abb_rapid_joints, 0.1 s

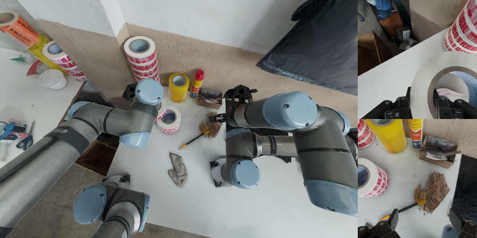R joints -17 -29 -132 -102 71 72, 249 -247 270, 34 0 -94, 0 -100 0, 87. L joints -112 -78 -128 -55 107 -60, 356 105 189, 26 22 -94, 64 -77 0, 37. Camera 77 7 751, 37 -12 -92, -15 -99 7
T_ROB_R: MoveAbsJ [-16.6,-29.1,-132.5,-102.3,71.0,71.8], vmax, fine, tool0;
T_ROB_R: g_MoveTo 87.4;
T_ROB_L: MoveAbsJ [-111.8,-77.9,-128.0,-54.7,107.2,-60.5], vmax, fine, tool0;
T_ROB_L: g_MoveTo 37.3;

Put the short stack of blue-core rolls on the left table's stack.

T_ROB_R: g_MoveTo 87.3;
T_ROB_L: MoveAbsJ [-93.4,-74.9,-128.4,-52.2,103.2,-41.1], vmax, fine, tool0;
T_ROB_L: g_MoveTo 0.0;
